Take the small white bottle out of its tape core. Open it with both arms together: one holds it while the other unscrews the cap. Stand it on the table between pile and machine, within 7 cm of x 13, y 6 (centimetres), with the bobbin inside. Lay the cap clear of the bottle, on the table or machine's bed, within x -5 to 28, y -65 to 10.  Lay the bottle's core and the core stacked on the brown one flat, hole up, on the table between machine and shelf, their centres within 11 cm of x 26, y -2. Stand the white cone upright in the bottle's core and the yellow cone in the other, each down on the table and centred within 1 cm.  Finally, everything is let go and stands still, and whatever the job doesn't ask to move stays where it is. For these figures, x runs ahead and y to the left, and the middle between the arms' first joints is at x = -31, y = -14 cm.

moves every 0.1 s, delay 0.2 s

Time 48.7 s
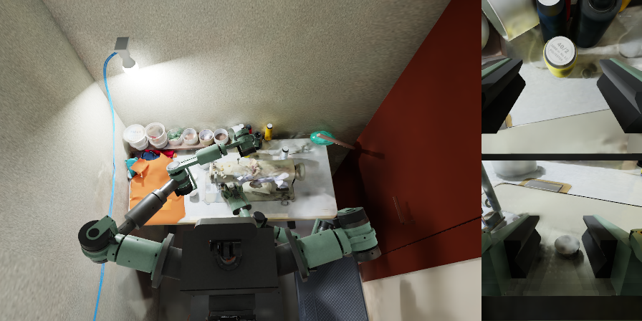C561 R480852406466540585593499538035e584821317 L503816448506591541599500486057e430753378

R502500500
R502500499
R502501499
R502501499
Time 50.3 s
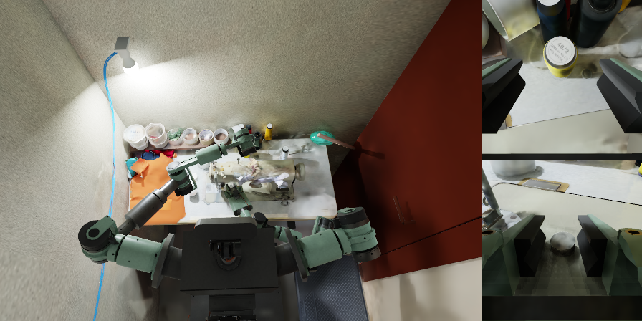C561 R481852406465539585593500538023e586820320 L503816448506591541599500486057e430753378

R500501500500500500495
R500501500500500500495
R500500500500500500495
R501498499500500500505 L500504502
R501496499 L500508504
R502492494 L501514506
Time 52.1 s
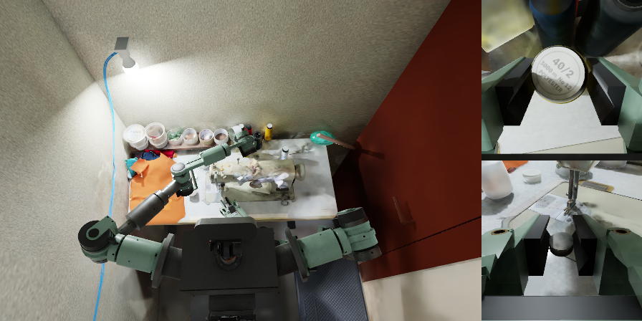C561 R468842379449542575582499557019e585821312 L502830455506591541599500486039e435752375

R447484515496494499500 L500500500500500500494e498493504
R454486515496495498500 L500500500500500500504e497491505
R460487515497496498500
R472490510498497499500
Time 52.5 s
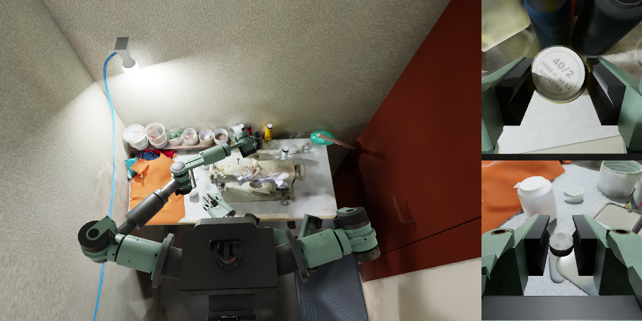C561 R446836384443547567576499565019e570817324 L503830455506591541599500485039e435751376

R482492506499498499500e485489524
R491495503e493493518
R497497502
hold
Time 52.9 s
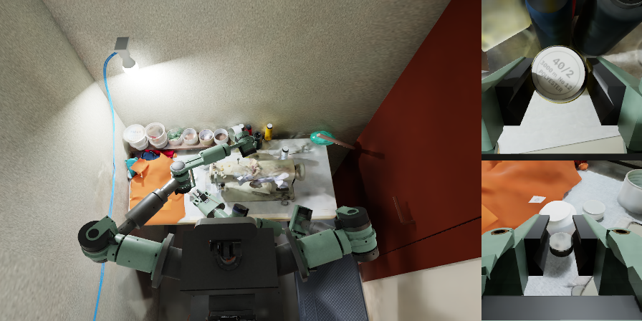C561 R438833387442549565574499567019e561813331 L503830455506591541599500485039e435750376

hold
hold
R498500502 L500495500
R496500504 L500490500
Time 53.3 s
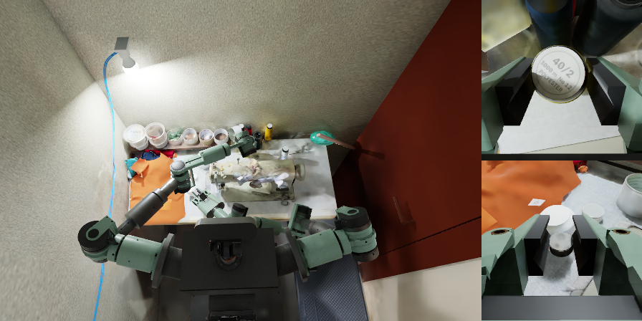C561 R438833387442549565574499567019e560813333 L503830455506591541599500486039e434749377

R492500507 L494484497500499500500
R489499510e492491518 L488480493500497500500
R487499511e491489522 L476478487500495500500
R485499513 L468479481500494500500e458496523
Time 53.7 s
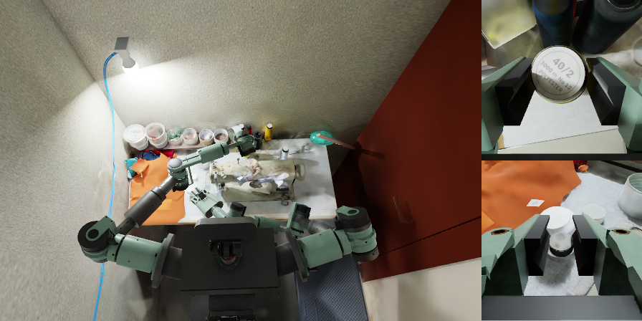C561 R434833390442550565574500567019e558811335 L501825453505591541599500488039e428748380

R487500512 L457482478501492501500e454500520
R489501510 L450485474500490501500
R492502508e495492513 L447489474500490500500
R494502505e497492514 L447492477500489500500
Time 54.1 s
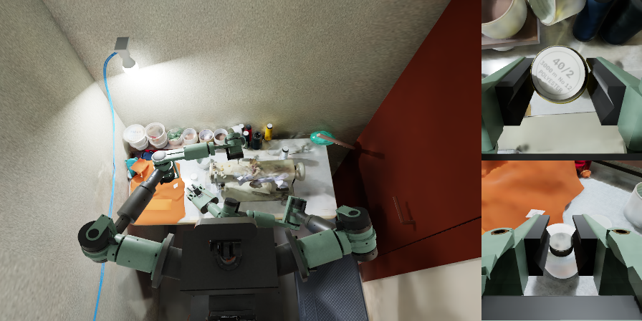C561 R429834395442550565574499567019e554808341 L484816442500591542600500501039e411748387

R497501504 L445496480500489501500
R498500503 L444498482500489500500e465525498
L450499486500489500500e470527495
L456502487499491500500
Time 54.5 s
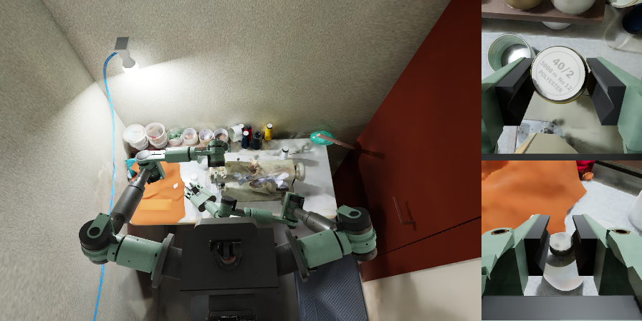C561 R427835396442550565574499567019e552806344 L461813432493591541598500518039e395754389

L470502491499494501500
Re500497506 L480501495500496501500
Re501497507 L491500497
L498500499
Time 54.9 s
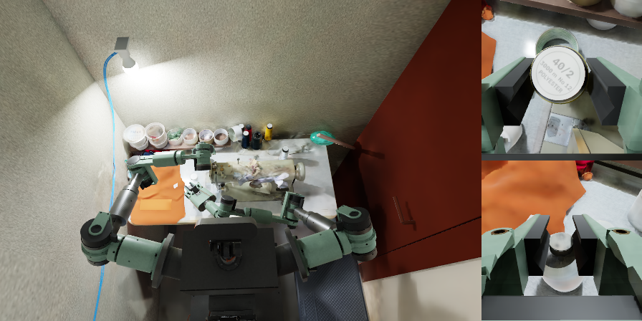C561 R427834396442549565574500567019e552805344 L448813428488591540596500528039e386760388

hold
hold
R500501500500500500516 L499501503
R500500500500500500516 L498501506
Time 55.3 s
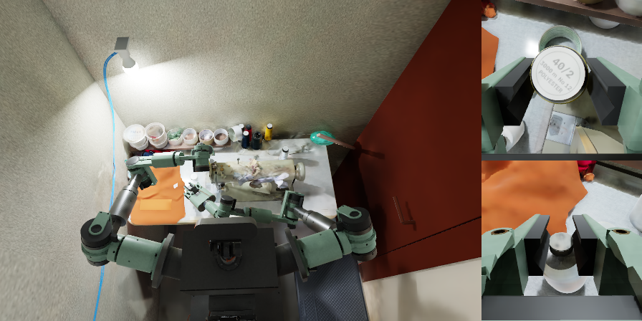C561 R427834396442549565574500567019e552805345 L447813428488591540596500528039e385760388

R500500500500500500513 L495500511
L493500516
L492501520
L491502522
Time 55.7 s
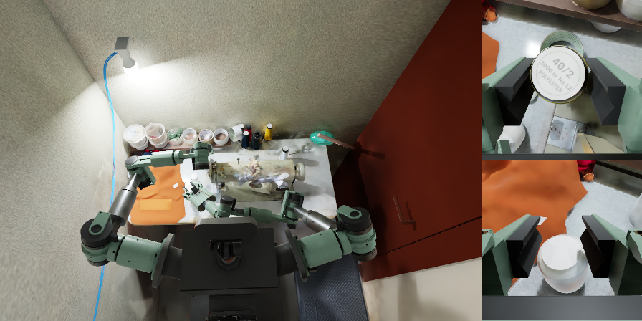C561 R427834396442549565574499567034e552805346 L445814432488591540596501528039e383760388

L493505518
L495508514e497507497
L496516508e498513495
L498523503
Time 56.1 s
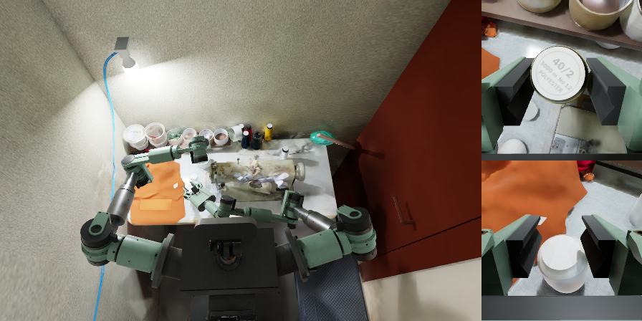C561 R427834396442549565574499567034e552805346 L441815440488591540596500528039e380760388

L499524501
L500524500
L500521500
L500516500
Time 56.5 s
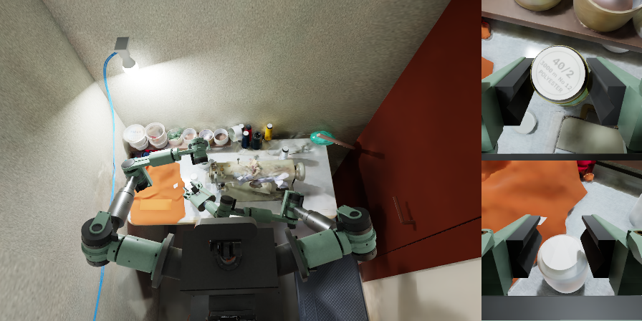C561 R427834396442549565574499567034e552805346 L440825441488591540596500529039e379764386

L500510500
L500506499e501508496
L500502500500500500521e501507497
L500500499500500500521
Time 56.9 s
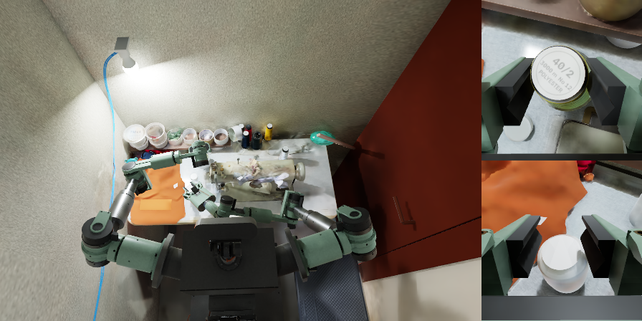C561 R427834396442549565574499567034e552805346 L440830441488591540596500529039e379767384

L500500500500500500517
hold
hold
hold
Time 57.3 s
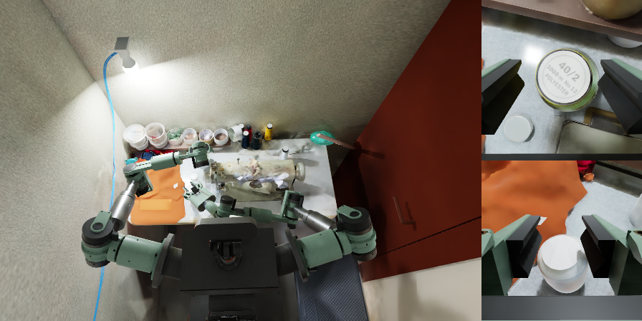C561 R427834396442549565574499567034e552805346 L440830441487591540596500529059e380768384

R502496497 L500496500
R504493495 L500492500
R504484494501498498500 L500485500
R504477493502497496500 L500479500
R503464493504495494500 L499477503499497498476
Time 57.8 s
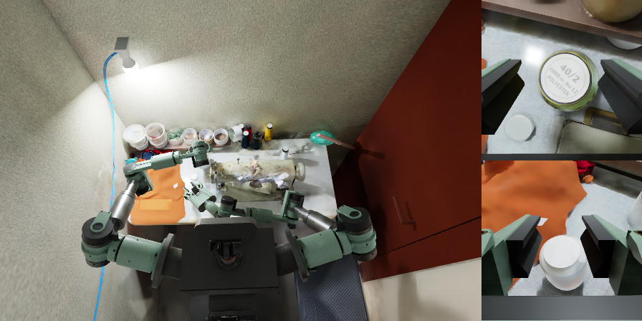C561 R428831394442550564573498568034e552804347 L440827441487591540596501529059e380767384

R502455493505492492500 L498478504498494497476
R501445494506490489500 L496485507496489496483e508495502
R501438495507489487500 L494491509495486495500e509498501
R506440501506489488500 L493495509495484494500
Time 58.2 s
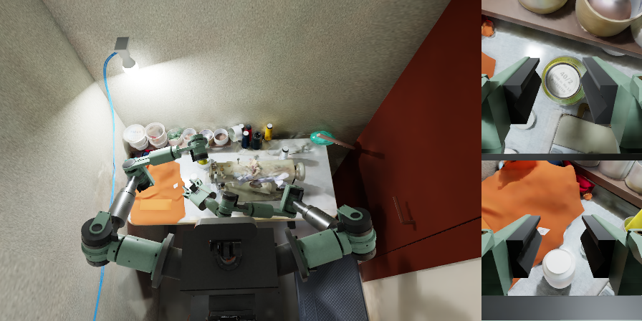C561 R430813392442553562564483575034e548797355 L439819443488593536592498538031e381763386

R512444506504489488500 L493497510494483494500
R524452512501491490525e497476522 L493498510494483493500
R533459515498493493525e505485516 L492497511494483493500
R545471519493496496517 L493498511494483493500
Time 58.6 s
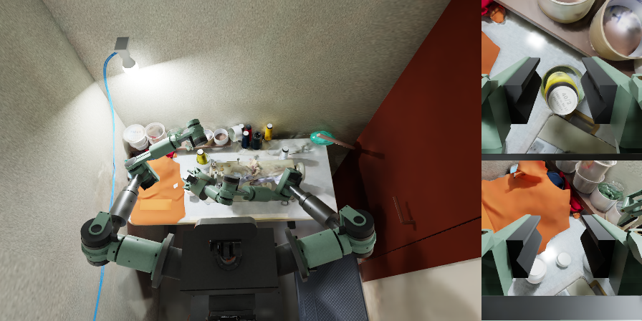C561 R435788394442559556546467583041e545783368 L435817447489596525579493561033e384761388

R554477524491497497500 L493497511494483494500
R560482527490498498500 L493497510494483494500
R563485529489499499500e528499513 L493497511494483493500e507495502
R565486529488500499500e525498510 L492498511494483493500e507494502
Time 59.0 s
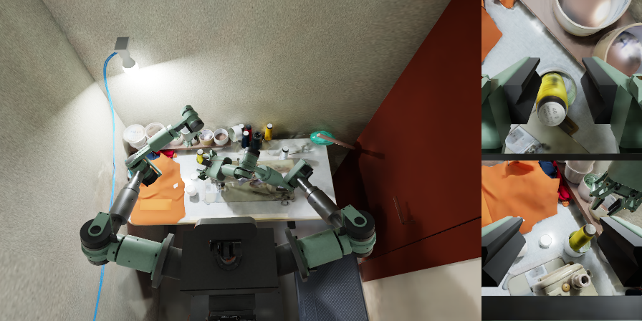C561 R457778404443569544539476589059e553778377 L432816451493599514559493580033e386757389

R564485527487500499500 L493498510494483493500
R564486528488500499500 L493498511494483493500
R563488528489501499500 L493497511494483493500
R560496525490506499500e523493509 L493497510495485495500
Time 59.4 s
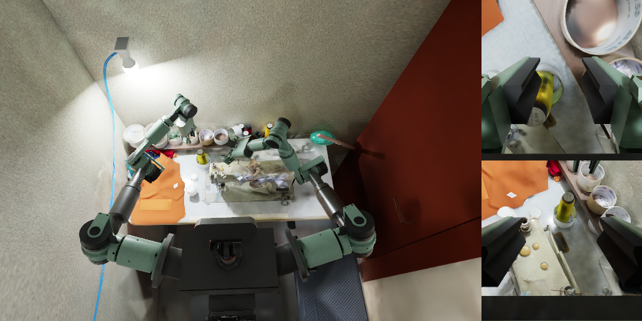C561 R484772416444577530538491592059e565775384 L429815456502600504536495593033e387753391

R557502523491511499500e518498504 L495497509496487495500
R552513519491517499500 L497498506497491496500
R549520518492522498500 L498498504498494498500
R545529515493527497500 L499499502499497499500
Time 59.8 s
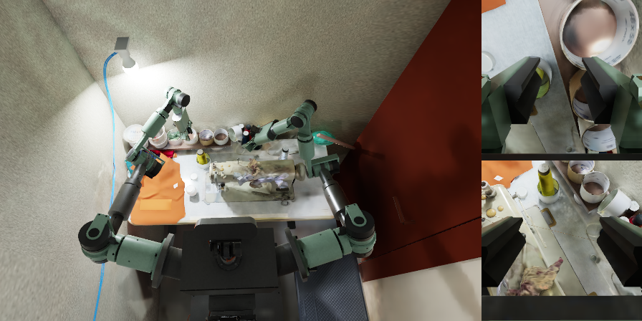C561 R509772427450582528552504585059e575774387 L427814459509600499517499599033e388748392

R542536512494531497500
R540541511495533497500
R539543510495534496500
R540543509495535496500e498523481
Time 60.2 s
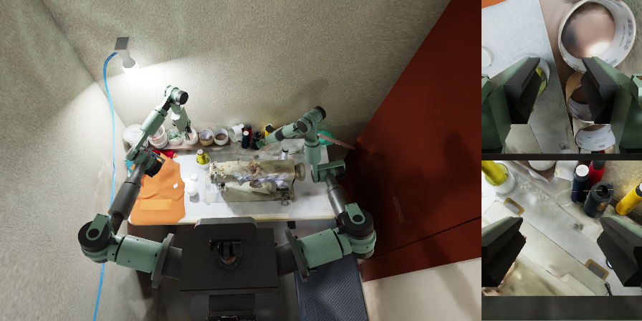C561 R527787434469587538585508552059e581781383 L426814460510599498514500599033e389747392

R540543509495535496500e496522481
R536540508495532496500
R532535507496529497500
R526528506497523498500
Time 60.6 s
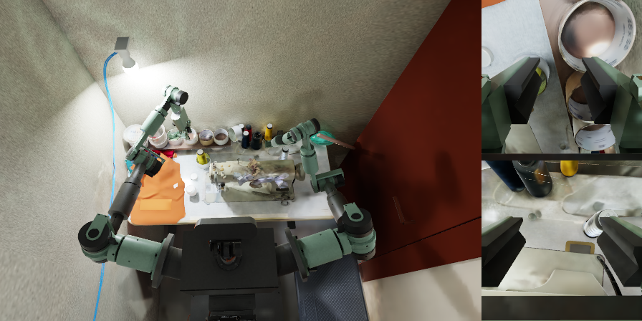C561 R544805438496591541600504502059e582789376 L426814460510599499514500599033e389747392

R522524504497518497500
R515516503498513498500
R509510502499508499500
R504505501499504500500
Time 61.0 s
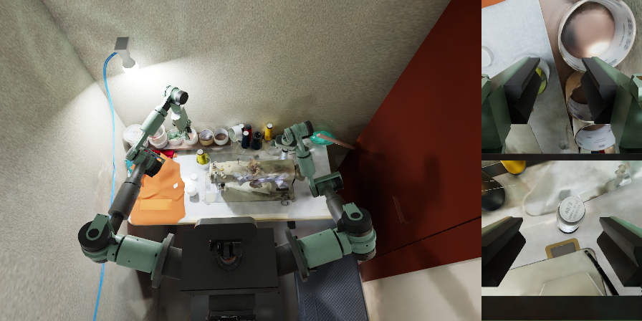C561 R553815440510592537596500472059e581792373 L426814460510599499514500599033e389747392

hold
hold
hold
hold
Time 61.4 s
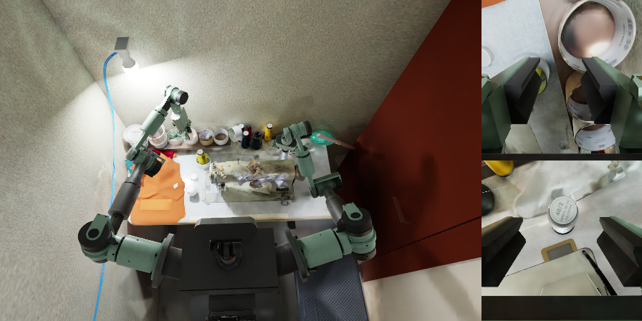C561 R554816440512593536595500469059e581793372 L426814460510599499514500599033e388748392

R501504501 L499504500
R502508503 L497507500
R503514505 L495512500
R504518507 L493517500
R504521508 L494520500
R504522508 L495521500
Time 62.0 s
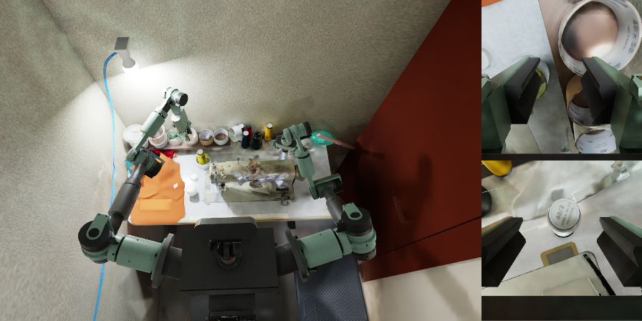C561 R555821443512593536595500469059e582795371 L425819460511599498514500599033e388750392

R503518506 L497519500
R502513504 L498517500
R501508503 L499514500
R500506502 L499512500
